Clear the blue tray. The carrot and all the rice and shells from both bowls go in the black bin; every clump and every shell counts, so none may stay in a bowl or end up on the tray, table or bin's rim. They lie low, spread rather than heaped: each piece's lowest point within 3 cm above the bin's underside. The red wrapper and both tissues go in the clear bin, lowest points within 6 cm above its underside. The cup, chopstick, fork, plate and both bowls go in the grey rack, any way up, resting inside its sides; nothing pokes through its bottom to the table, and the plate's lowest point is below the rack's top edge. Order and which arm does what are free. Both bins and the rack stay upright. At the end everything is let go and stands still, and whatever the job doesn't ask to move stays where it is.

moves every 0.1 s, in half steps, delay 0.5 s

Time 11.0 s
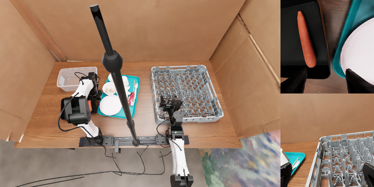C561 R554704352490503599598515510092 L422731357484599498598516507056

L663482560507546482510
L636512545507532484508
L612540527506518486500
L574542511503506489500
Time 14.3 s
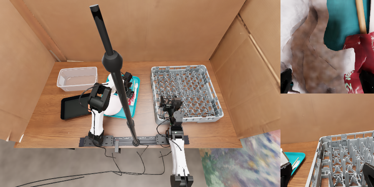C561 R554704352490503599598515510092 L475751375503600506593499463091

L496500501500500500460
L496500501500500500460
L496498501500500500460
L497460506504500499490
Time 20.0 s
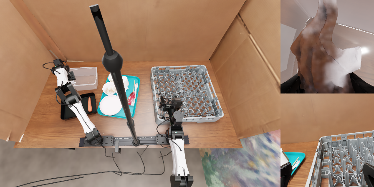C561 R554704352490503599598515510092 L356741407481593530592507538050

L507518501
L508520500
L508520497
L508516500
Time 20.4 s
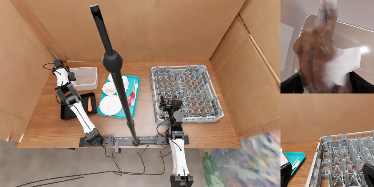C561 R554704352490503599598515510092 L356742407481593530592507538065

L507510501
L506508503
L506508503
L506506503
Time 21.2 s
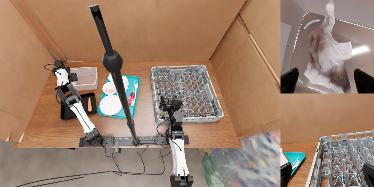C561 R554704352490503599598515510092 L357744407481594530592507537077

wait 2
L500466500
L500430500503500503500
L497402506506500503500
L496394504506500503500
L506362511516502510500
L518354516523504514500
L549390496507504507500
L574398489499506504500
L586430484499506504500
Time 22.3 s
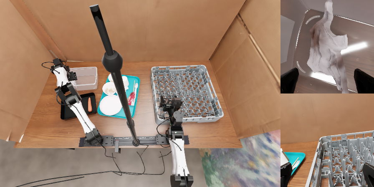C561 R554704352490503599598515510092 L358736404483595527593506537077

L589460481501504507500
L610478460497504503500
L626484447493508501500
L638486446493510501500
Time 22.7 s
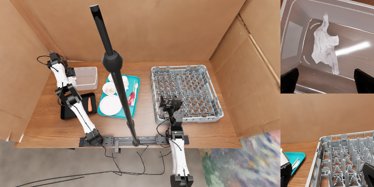C561 R554704352490503599598515510092 L363722404483594529594506535077

L640486447493512501500
L640486447493512501500
L636488449494512503500
L636492443492510503500
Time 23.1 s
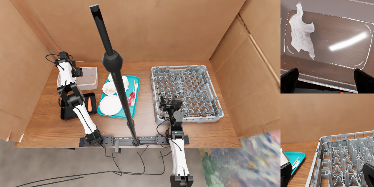C561 R554704352490503599598515510092 L381720401487595527596506527077

L636494437489510500500
L640494439489510497500
L643496442490510493500
L636496446490510493500
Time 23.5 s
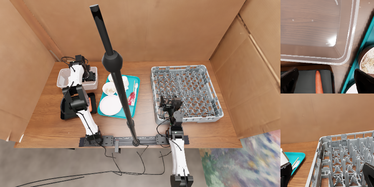C561 R554704352490503599598515510092 L408722392493598521599504514077

L627498449489512492500
L631504456487512493495
L641510460487510493495
L648514459487510496500
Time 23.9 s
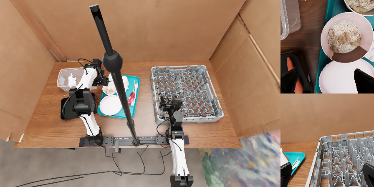C561 R554704352490503599598515510092 L434724382497599513600503501077

L648516462487508496500
L616536469492502497500
L586556476494496497500
L547556484497492500500
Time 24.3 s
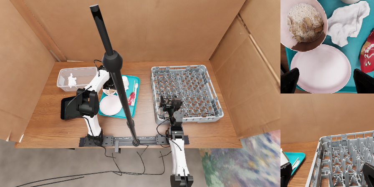C561 R554704352490503599598515510092 L457725374501600506599500489074

L516552482493490504500
L500532489493492504500
L500518494496494504500
L499514496497496503500
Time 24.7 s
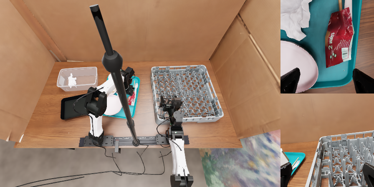C561 R554704352490503599598515510092 L481729367504600501597496478073

L499514496497496503500
L499514496496496504500
L499512496496496504500
L500510497
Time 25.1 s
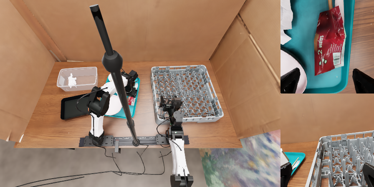C561 R554704352490503599598515510092 L485735365505600500598496480073

L499504499
hold
hold
hold
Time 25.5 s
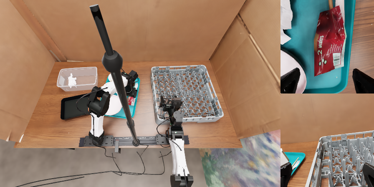C561 R554704352490503599598515510092 L485735365504600500598496481073

L500516500500504500500
L500534497500508500500
L497562492499508501500
L494584486496508504500
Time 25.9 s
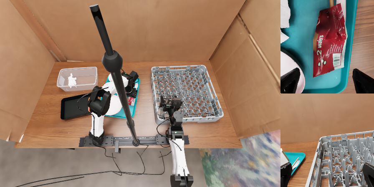C561 R554704352490503599598515510092 L485737365504600499598496482073

L493582484496506504500
L493572487496506504500
L493546493
L496530496
L496514499501504501500
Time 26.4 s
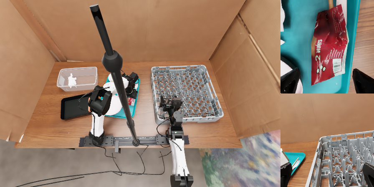C561 R554704352490503599598515510092 L485742365504600499598496482073

L496506499503502500500
L496504499
L494502497
L496500499
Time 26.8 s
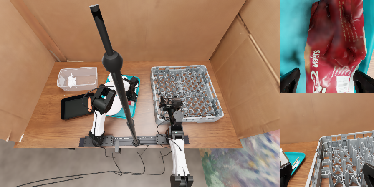C561 R554704352490503599598515510092 L485753364503600497598496481073

L496500499
L496500499500502500460
L497498500500502500460
L497498503503502500460
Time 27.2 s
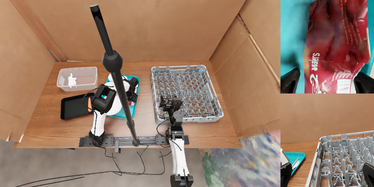C561 R554704352490503599598515510092 L485754364503600497598496481073

L497498503503500500460
L497496503500500500460
L499496501500500500460
L501458507506500497490
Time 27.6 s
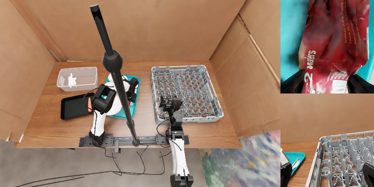C561 R554704352490503599598515510092 L485754363503600497598496481052

L507418513508500494490
L497398520507500496490
L493390535510498496490
L494420534508498494490
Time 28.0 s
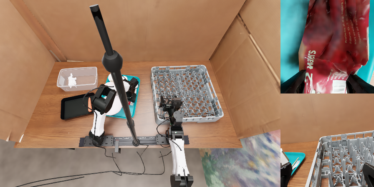C561 R554704352490503599598515510092 L485755363503600497598496481051

L493452527507498496490
L497470520506500497490
L500474517507500496490
L503474520507498496490
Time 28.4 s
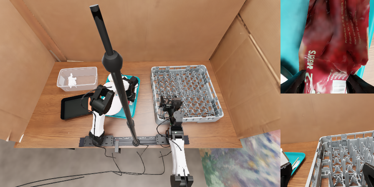C561 R554704352490503599598515510092 L484745362502600495598497480051

L501476518507498496490
L501476518507496496490
L501478516507498496490
L501482513506498497490
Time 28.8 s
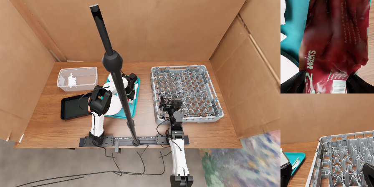C561 R554704352490503599598515510092 L482742363501600495598497479051

L501488507
L500496503
hold
hold
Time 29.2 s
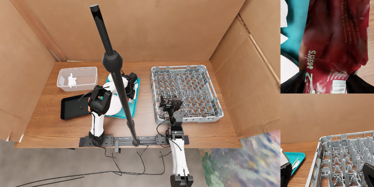C561 R554704352490503599598515510092 L483741364502600496598497479051

hold
hold
L479494510501498501490
L456488521503496506490
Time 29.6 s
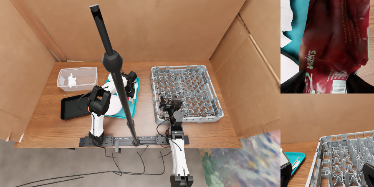C561 R554704352490503599598515510092 L483739366503600498598496480051

L418476540507494507490
L393464554510494507490
L371464564507494507490
L363472567503494508490
L359478568501494507490
L360488567500496506490
L359502568499496504490
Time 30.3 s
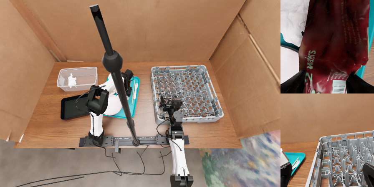C561 R554704352490503599598515510092 L471736370501600499599499486051

L360512567496496504490
L360516567496496504490
L360520570499496504490
L367526568499498501490
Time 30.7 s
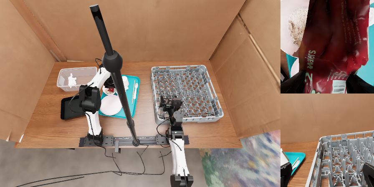C561 R554704352490503599598515510092 L449727381499600504600502495051

L374532564499498501490
L400536561504500501490
L420538561513500501490
L439564547507500499490
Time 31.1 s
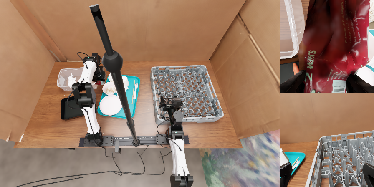C561 R554704352490503599598515510092 L424722393496600507600504503051

L445588541504500496490
L466632517489502492490
L489660497475504489490
L508644489480506489490
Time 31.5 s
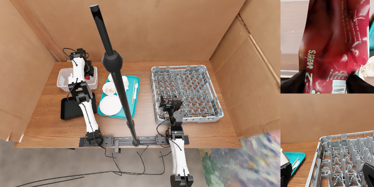C561 R554704352490503599598515510092 L402721404493599513599506510051

L513620493489506492490
L514610486490504493490
L513598487491504492490
L514586486491502492490
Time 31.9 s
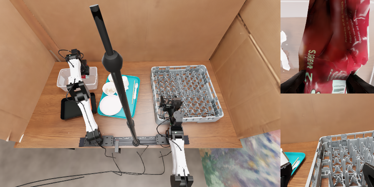C561 R554704352490503599598515510092 L391728410490598518599507512051

L513578484491502492490
L514546489494502492490
L513516493497502492490
L513510496499502493528
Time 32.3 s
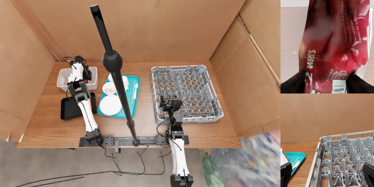C561 R554704352490503599598515510092 L391746410492599513599506511051

L511510497499502493528
L511510497499502493523
L511510497499502493500
L511510500500502494500
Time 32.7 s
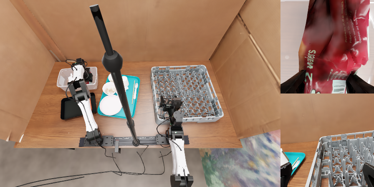C561 R554704352490503599598515510092 L391751409492599513599506511051

L511510500
L508510500
L507510499
L506510497
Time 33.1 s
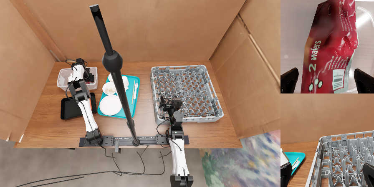C561 R554704352490503599598515510092 L391751409493599513599506511077

L503510497
L501508496
L501506499
L501506499
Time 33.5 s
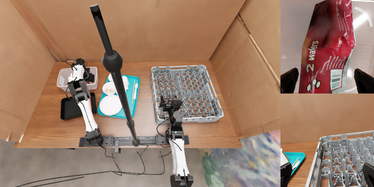C561 R554704352490503599598515510092 L392751409495599513599504510077

L501504499
L501504499
hold
hold
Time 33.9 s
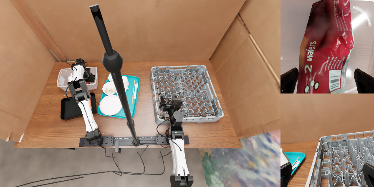C561 R554704352490503599598515510092 L392751409496599513599503510077

hold
R483502506490500501500 L500458503504500501500
R466504514480502503500 L497416506506500503500
R445516521462506499487 L499392504504500501500
R442522527452514494487 L494378517508500503500
R442524533446522492484 L493358510517494506500
R442524535445526490490 L490352501524488507500
R425518538443522494484 L489392477518486507500
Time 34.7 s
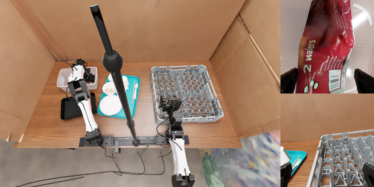C561 R551706352487507599598515512092 L393751407496599511599503510077

R404516540439516502488 L484408468521482510500
R391510544436514504483 L483430443521480513494
R383502544434512507488 L483454424517476511494
R376506543434510510484 L487460402518474513492
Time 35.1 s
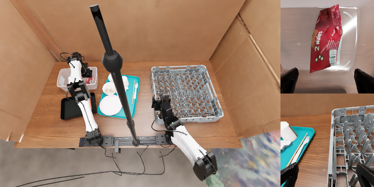C561 R534716356486547587599510511071 L393732407495599512599503511077

R370516537435510511489 L486456393524470513494
R374528530436508510485 L487450374531466514491
R380532527439506507490 L487448363534464514493
R398544517458506506492 L488460344535460513489
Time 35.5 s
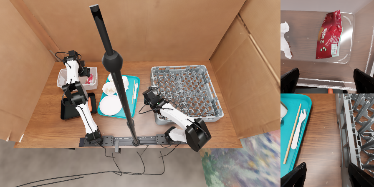C561 R522722360497577564600503502051 L392721402491597524598505517074

R414556507473504504500 L488470339537458514492
R445554487486504503500 L495486340538460510489
R466548483493502501500 L503496347540462506492
R484528487 L503502370531470506491
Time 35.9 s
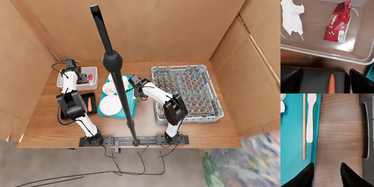C561 R505726367502596528600499496031 L392716384482591537595507530063

R496524487 L500504393525478506495
R503524486494502497500 L500514435513488501500
R501522487494502497500 L503526463503494497500
R501522487494502497500 L504524487
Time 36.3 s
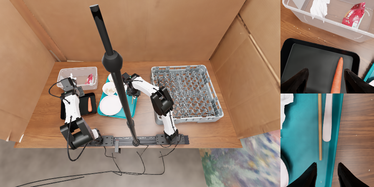C561 R493734369502599514600499494026 L391712357466578552587505549048

R501520487494500497500 L501514496
R500518489
R500512492
R499506496
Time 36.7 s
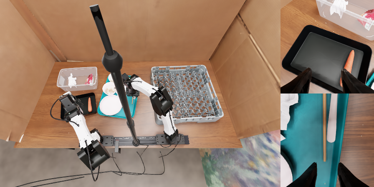C561 R491735369500599515600501493026 L391713339456570557579501561042

hold
hold
hold
R496522499
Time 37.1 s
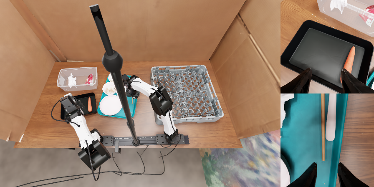C561 R492737367502599513600499493026 L392715338457571556579500561042

R492542494
R493566490
R496576487496502499500
R500558492
R503538494
R500510500
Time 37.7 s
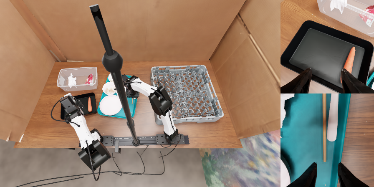C561 R490740367500599514600501493026 L392715338457571556579500561042

R499496504
R500494503
R499494504
R499494504
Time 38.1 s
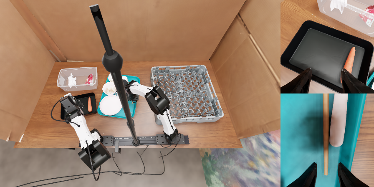C561 R490750366501599512600500493026 L392715338457571556579500561042

R500494503
R499512501
R500530500
R500536497
R504534493
R503518497
R504516499
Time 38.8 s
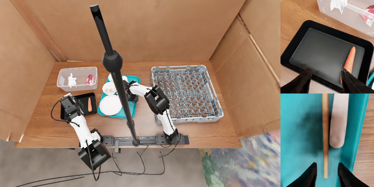C561 R490751366501599512600500493026 L392715338457571556579500561042

R506516497499500496474
R506514497500500497474
R506512497499500499493
R504512496499498499494
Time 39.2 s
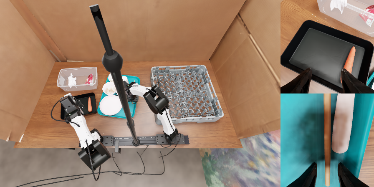C561 R489754366500599513600501492026 L392715338457571556579500561042

R504512496499498499494
R504512496499498499494
R499478501501500501494
R494442506504500504494
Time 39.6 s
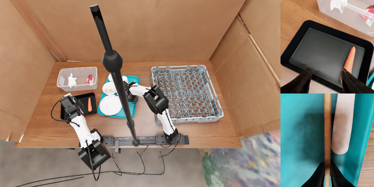C561 R489755366500599513600501492006 L392715338457571556579500561042

R500420511
R500396520507498507494
R499396527509498508494
R500402531509498508494
R500424531509500508494
R499442530510500507494
R496450527511500508494
R494454525511498508494
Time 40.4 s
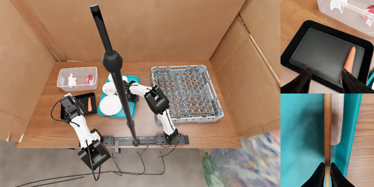C561 R491749364504600509600497493006 L392715338457571556579500561042

R496454524511498508494
R497454523511500508494
R496458521510500507494
R496470516507500504494
